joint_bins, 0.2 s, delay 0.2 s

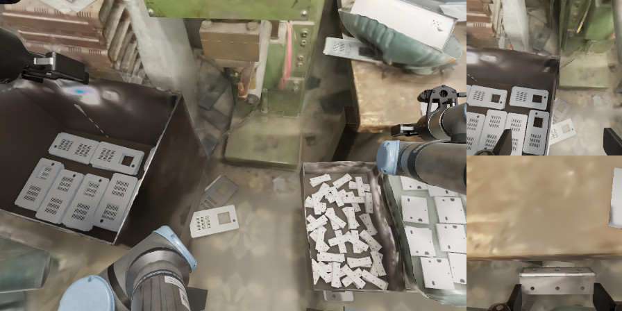R joints -89 -115 -124 -7 92 -4, 585 -417 12, 41 4 -91, 8 -100 -1, 71. L joints -43 -53 -110 -85 71 41, 371 372 425, 48 3 -88, 4 -100 -1, 87. Camera 81 -16 771, 43 15 -89, 15 -98 -9

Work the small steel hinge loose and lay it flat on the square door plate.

128 121 128 143 129 128 90 128 128 128 128 128 128 255
